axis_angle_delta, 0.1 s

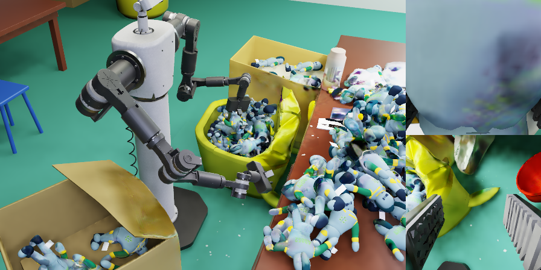R 599 -19 490, 24 77 -59, 60 -59 -53, 46. L 265 573 406, -20 -6 -98, -69 -70 18, 64. Camera 824 -1538 1767, -28 78 -56, 94 34 0

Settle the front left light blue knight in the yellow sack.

right position: 0.0 0.0 0.0; rotation: -0.30 0.86 0.42 0.1; gripper: 4.4
left position: -0.3 0.0 -0.4; rotation: 0.10 -0.97 -0.24 0.5; gripper: 2.4
